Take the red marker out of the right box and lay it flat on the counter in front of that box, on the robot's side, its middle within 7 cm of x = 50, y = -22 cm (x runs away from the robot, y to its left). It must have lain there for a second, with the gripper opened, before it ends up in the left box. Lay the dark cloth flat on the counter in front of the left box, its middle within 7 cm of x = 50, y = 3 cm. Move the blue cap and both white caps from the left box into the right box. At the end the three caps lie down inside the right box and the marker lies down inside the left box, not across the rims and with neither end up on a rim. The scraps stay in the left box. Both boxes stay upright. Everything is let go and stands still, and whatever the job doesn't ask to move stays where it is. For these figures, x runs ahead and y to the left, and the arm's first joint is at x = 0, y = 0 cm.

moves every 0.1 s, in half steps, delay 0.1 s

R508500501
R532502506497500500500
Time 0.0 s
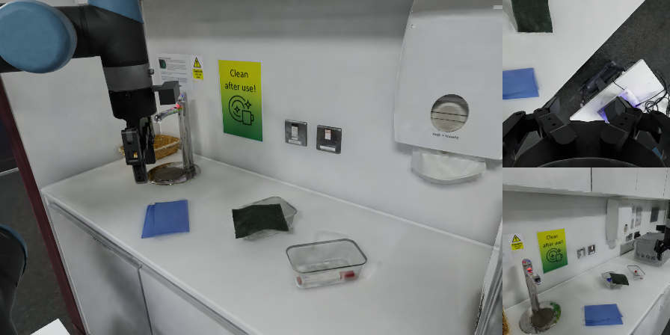C524 R448571399501600499511499401085

R571504514492498499500
R617512521489498498500
R664524531483498498500
R708542538479496499500
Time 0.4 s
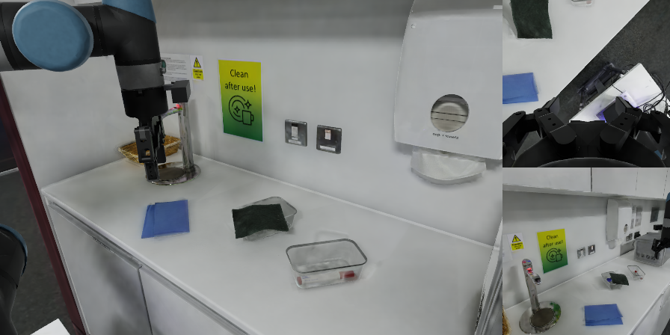C524 R455571401502600496511496401085

R742566544476496498500
R695560535479496499500
R712584537479496499500
R723610539476496498500
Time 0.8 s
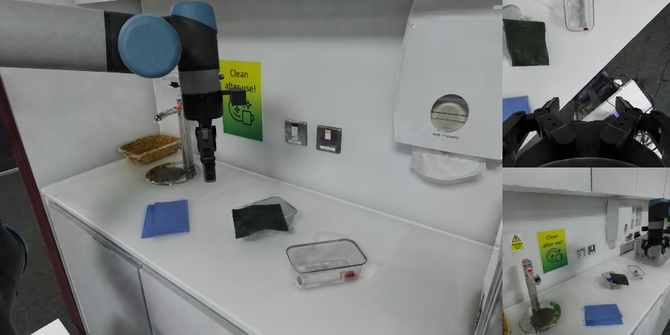C524 R480577405503599488513488402085

R677594531482498499500
R694622533479496499500
R698646532478496497500
R657624524482496499500
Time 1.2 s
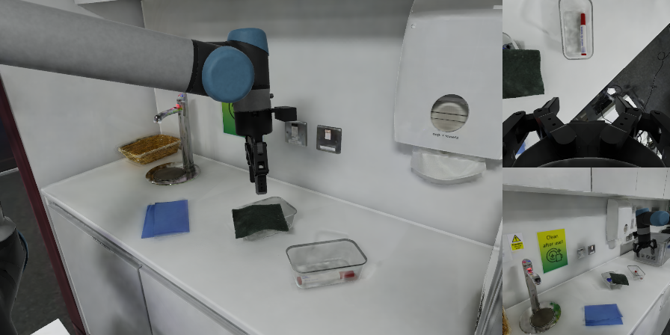C524 R504588410504598480514479403085

R661644523482496499500
R653654519482496499500
R646662517482496499500
R629654515482496499500
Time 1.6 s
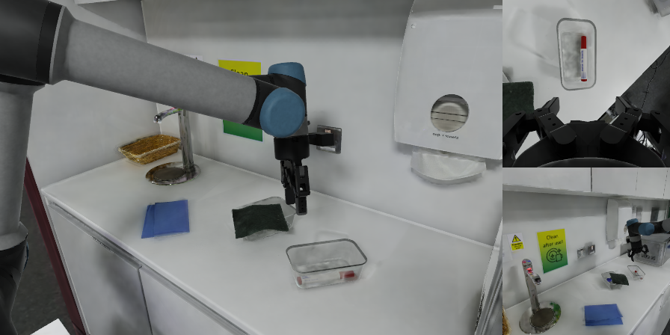C524 R524604413505596472515472405085

R597626509487498500500
R562586505490498500500
R535554503
R517530499
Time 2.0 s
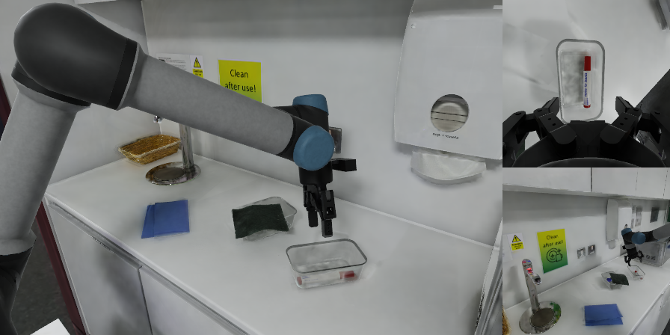C524 R537619414506594467516466407085

R509516498
R503510498
R502508499
R499506498
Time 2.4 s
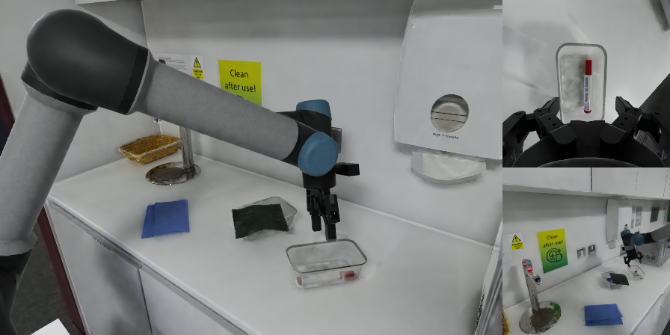C524 R538622415506594466516465408085

R499504498
hold
hold
hold
R498510494500500500460
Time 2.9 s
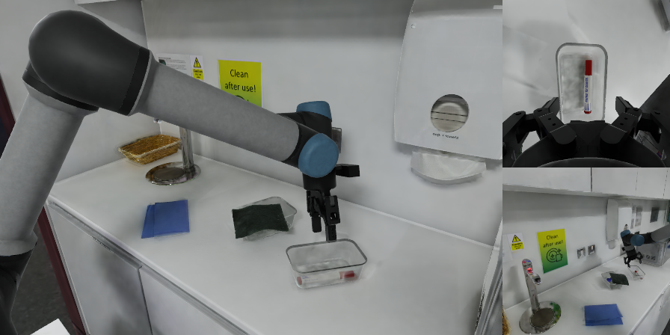C524 R538622414506594465516465408085

R499522488500502500460
R498532484500502500460
R498538481
R499540478497502500460
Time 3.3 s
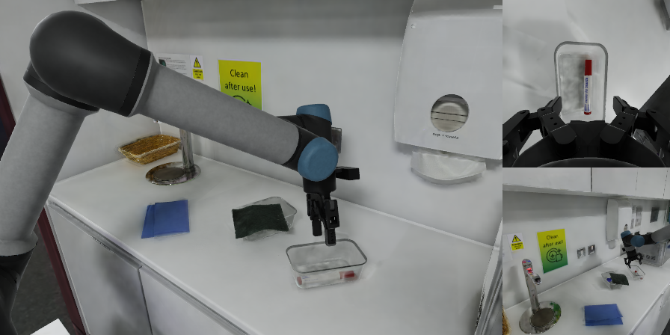C524 R538624413506594465516465408071

R500542480497500500460
R500542480497500500472
R501542482498500501477
R502542483500500500480
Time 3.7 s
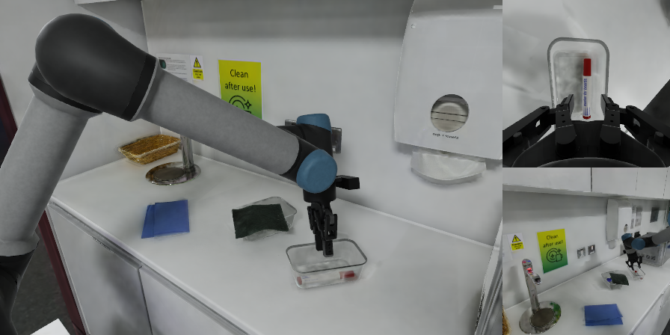C524 R538629411506593464516464408037

R501538484500500500490
R502536486
R500532487
R500530487
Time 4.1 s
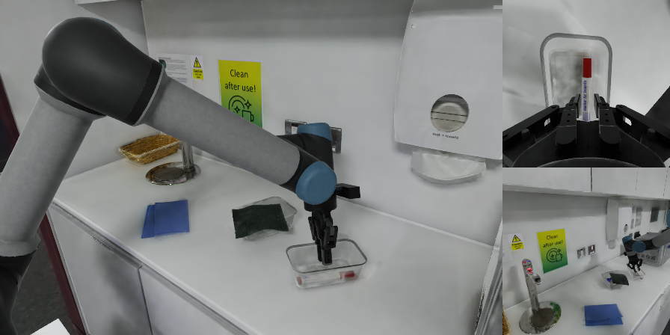C524 R538634409506593464516464408022

R500524490
R501522492
R501520492
R501518492
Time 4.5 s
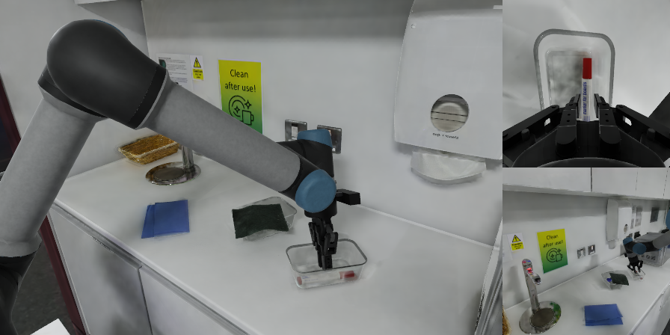C524 R539637408506593464516464408022

R501518492
R500516493
R501512494
R499512498506500501500
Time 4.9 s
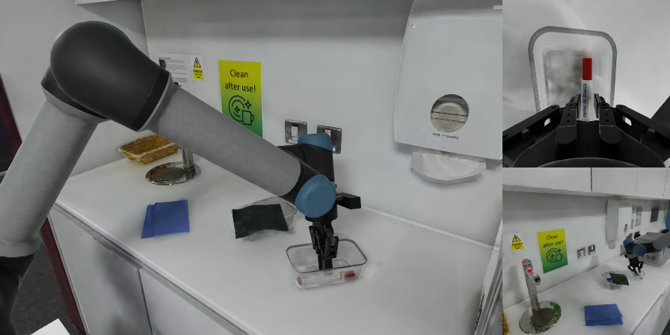C524 R539639407506593464516464408022

R498510501510500503500
R498510504514500502500
R499510506515500503500
R498506507517500502500
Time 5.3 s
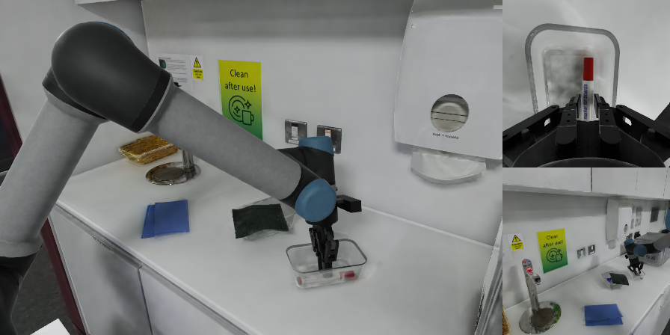C524 R539641407506594467516467407022

R499504508517500502500
R499500508517500502500
R499500508517500502500
R499498508517500502500
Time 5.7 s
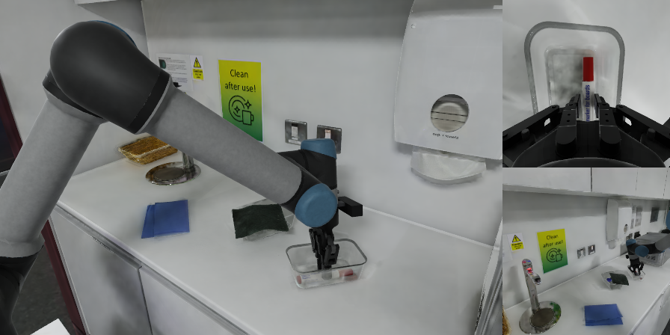C524 R538642408504596473517473405022

R499498508517502502500
R499496508514502502500
R500496510516502501500
R500494510516500501500
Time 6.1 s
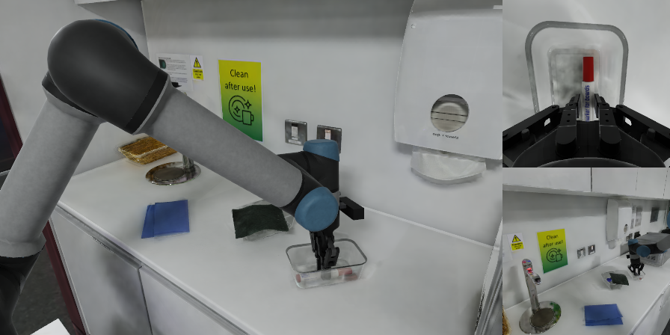C524 R538643409503598479517479404022

R500494510517500502500
R500494510516500501500
R500494507511500502500
R501494504508500501500
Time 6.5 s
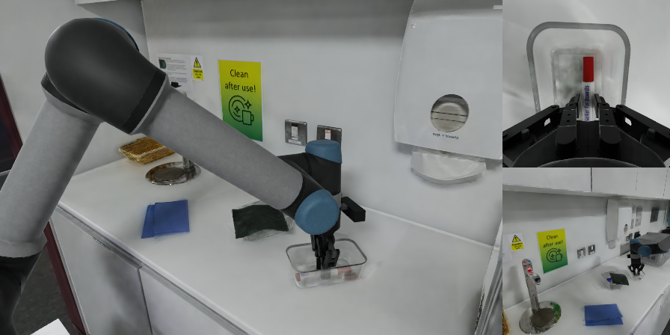C524 R538643410502599485517485403022

R500492503
R501492502
R501492502
R501492502
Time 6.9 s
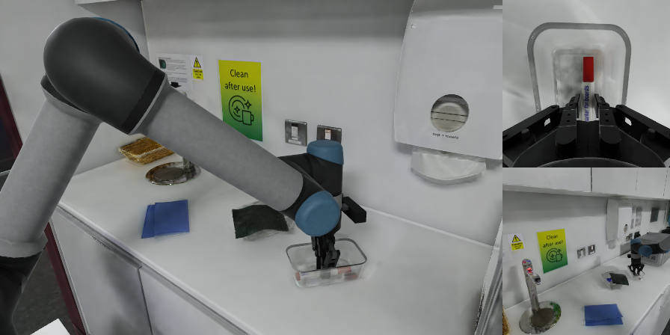C524 R538643410501599488517488402022

R500494500
hold
hold
hold
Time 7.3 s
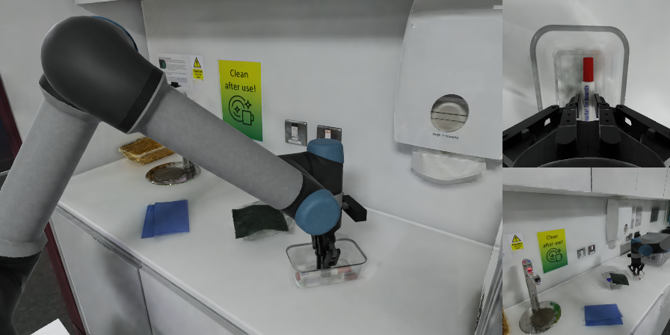C524 R538642410501599489517488402022

hold
hold
hold
R500502500499500498478
R500500500499500498478
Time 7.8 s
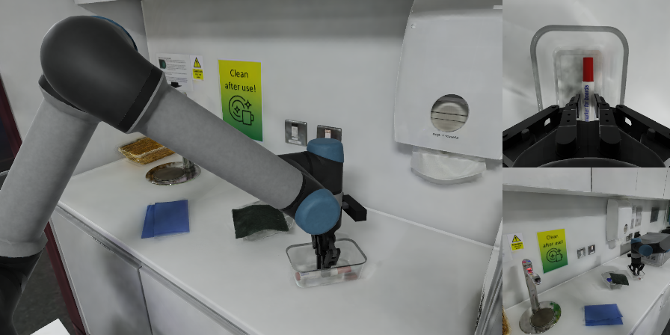C524 R538642410501599488517488402022

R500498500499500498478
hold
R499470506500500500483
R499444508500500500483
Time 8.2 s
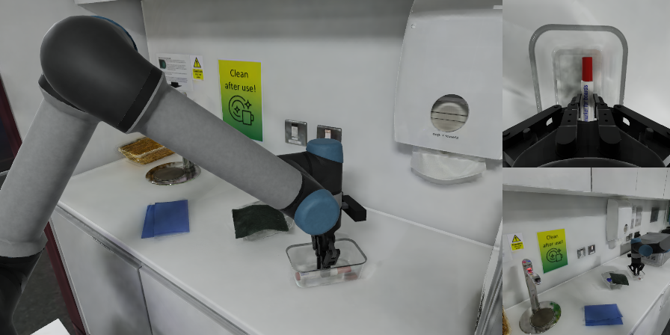C524 R538642410502599488517488402017

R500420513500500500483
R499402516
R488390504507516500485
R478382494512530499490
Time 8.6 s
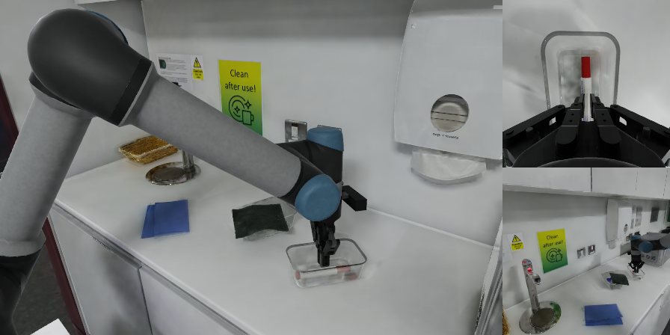C524 R538634411501599488516488402007

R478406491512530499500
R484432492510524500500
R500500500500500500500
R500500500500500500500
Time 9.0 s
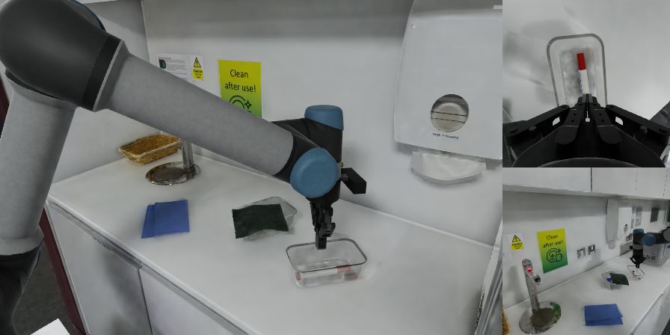C524 R536623410501600492506491401001

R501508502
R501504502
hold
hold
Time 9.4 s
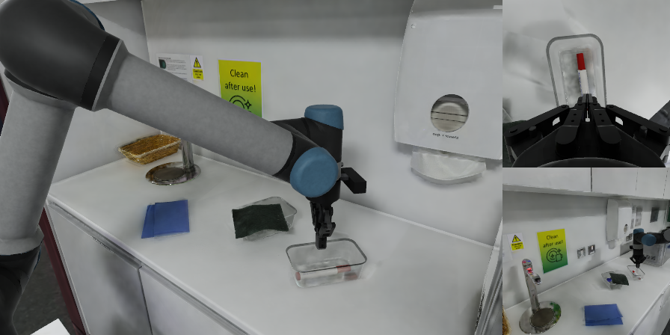C524 R536623410501600491507491401001

R504514505498496501521
R509524508497492500521
R511534512496486501521
R515542513496484501521
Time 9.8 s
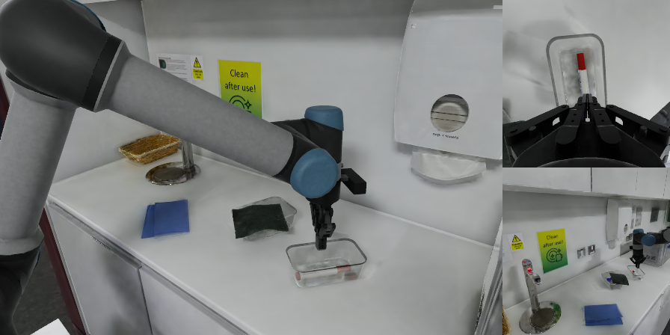C524 R536624410501600491508491401004

R515544513496482501515
R515540513496484501500
R512538509497488500500
R509536506497492500500
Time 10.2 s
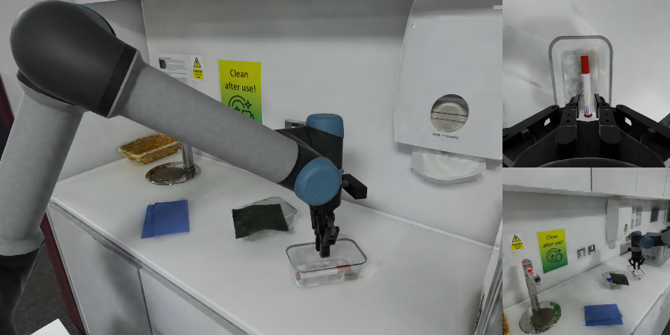C524 R537629412501599489515489402022

R507536502
R503536500
R502534499
R502532499
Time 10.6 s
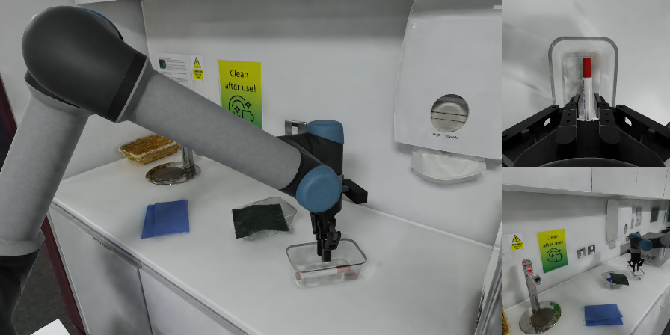C524 R538633412502599488517488402022

R502530499
R500528497
R500526497
R500524497
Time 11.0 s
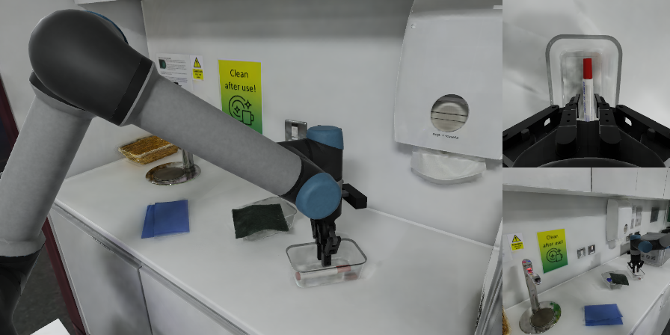C524 R538636412502599488517488402022

R500522497
R500520497
R500520497
R500518497
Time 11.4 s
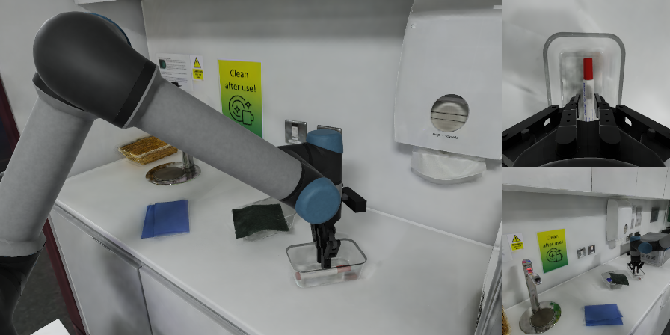C524 R538638412502599488517488402022

R500516497
R500516497
R500514497
R500514497
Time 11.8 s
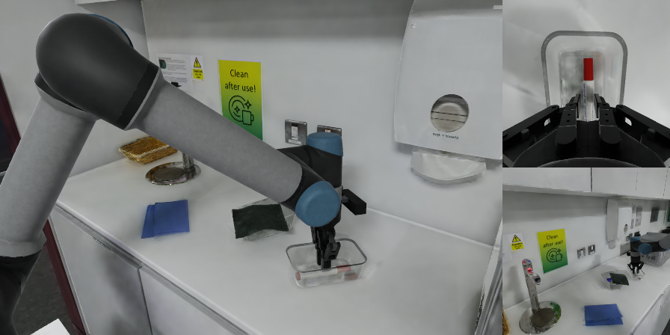C524 R538639412502599488517488402022

R500514497
R500514497
R500514497
R500514497
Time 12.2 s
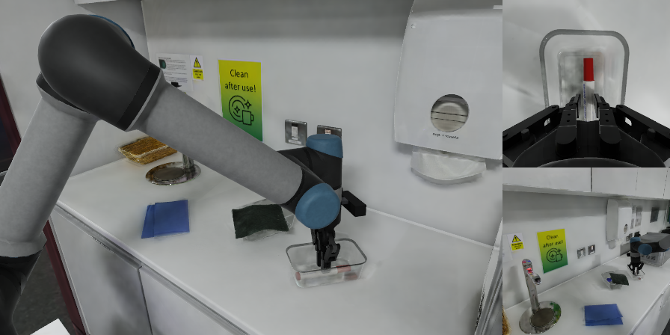C524 R538640412502599488517488402022

R500514497
R500514497
R500514497
R500512497
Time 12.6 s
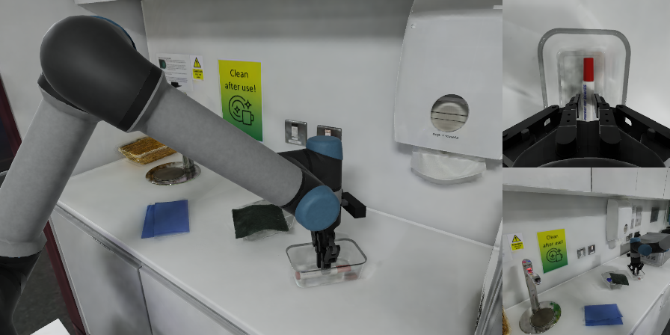C524 R538641411502599488517488402022

R500510497
R500508497
R500508497
R500506497
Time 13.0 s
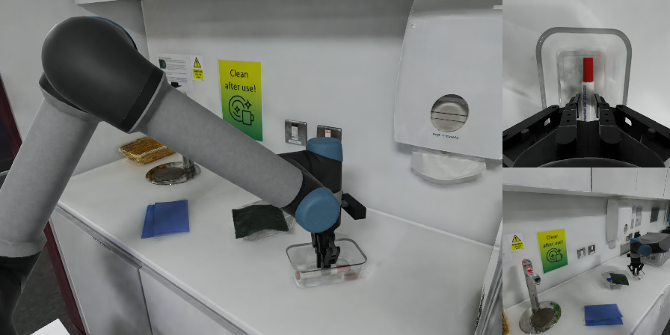C524 R538642411502599488517488402022

R499504498
hold
hold
hold
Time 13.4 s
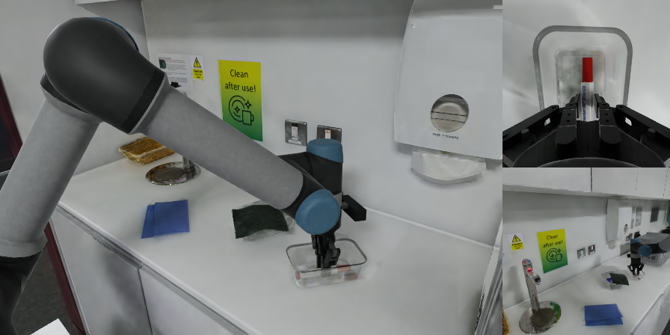C524 R538643411502599488517488402022

hold
R501498502502500499478
R501496502502500499478
R501496502502500499478
R501494502
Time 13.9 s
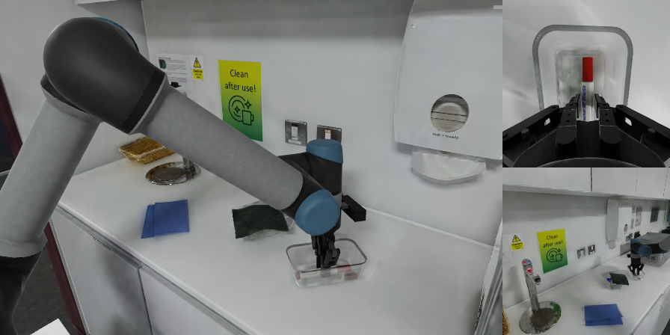C524 R538643411502599488517488402019

R501466504500500500483
R500440507500500500483
R500416510500500500483
R500400513
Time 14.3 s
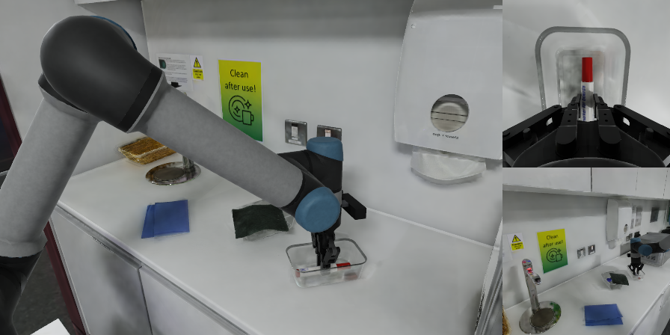C524 R538640411502599488517488402017

R488386504506516501490
R477378493512530499490
R478402491510530500490
R483430491509524498490
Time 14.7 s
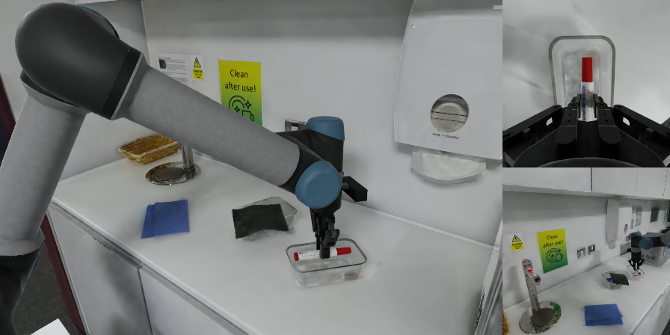C524 R537628412501599490513490401017

R488458494504516499490
R493476498503508500490
R496486498
R497492500
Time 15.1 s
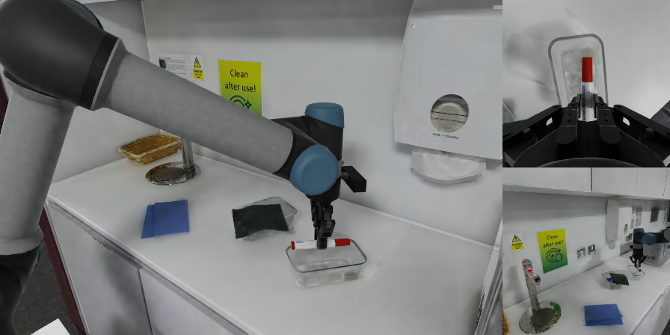C524 R535622411500600493505493400017

R500494500
R500496500
hold
hold
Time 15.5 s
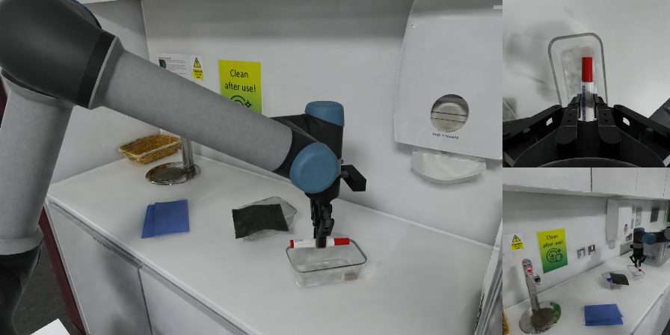C524 R535621411500600493504493400017

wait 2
R492504489502502499490
R464512462504510499490
R421524427507518500490
R377536398510528500490
R342546382510534500490
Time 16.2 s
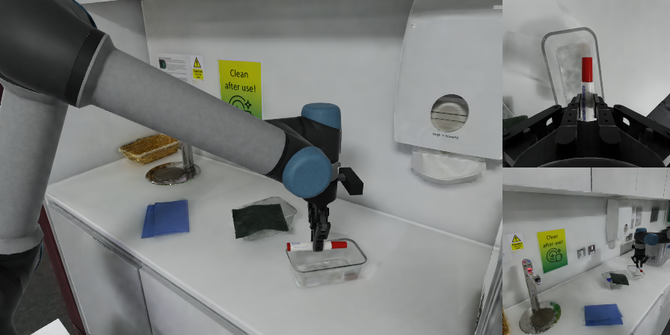C524 R533622408500600494502494400017

R330550383512536499490
R352544404510530500490
R393532436507522500490
R432522464506514501490
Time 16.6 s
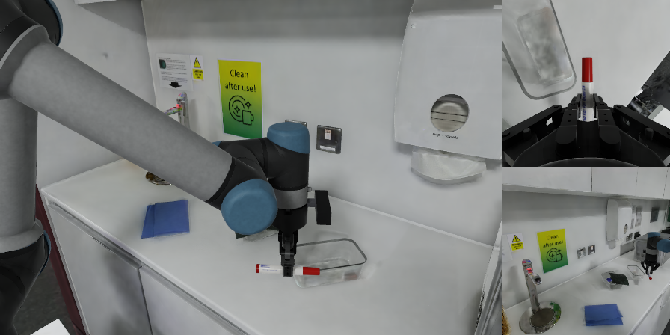C524 R513627393500600499487499401017

R463512481503508500490
R481508492
R489504496
R493504498
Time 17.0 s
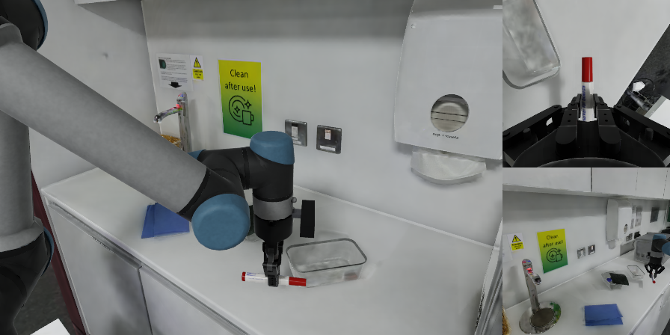C524 R507629390500600500483500402017

R496502498
R497502500
hold
hold
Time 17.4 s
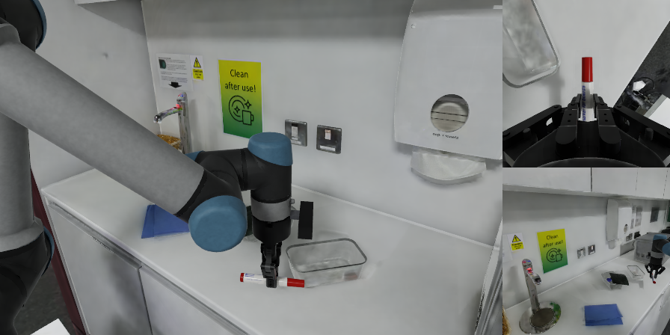C524 R507629390500600501482501402017

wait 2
R503526500
R503574500
R501600502
R498590501
R498566501
R497540500
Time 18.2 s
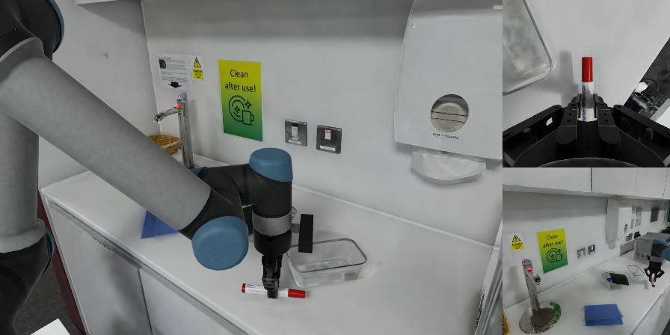C524 R507638390500600501482501402017

R497522500
R497514500
R497510500
R497506500
